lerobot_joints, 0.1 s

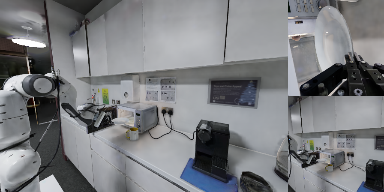R joints 7 -1 11 -134 -98 149 32, 607 142 143, 80 -27 -53, -51 16 -85, 4. Camera -7 -703 540, 80 59 -13, 59 -81 -2
{"j1.pos": 7.5, "j2.pos": -0.7, "j3.pos": 11.2, "j4.pos": -133.8, "j5.pos": -98.2, "j6.pos": 149.3, "j7.pos": 31.6, "grip.pos": 4}

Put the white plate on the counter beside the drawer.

{"j1.pos": 5.6, "j2.pos": -6.5, "j3.pos": 9.2, "j4.pos": -139.7, "j5.pos": -96.7, "j6.pos": 149.6, "j7.pos": 31.7, "grip.pos": 0}
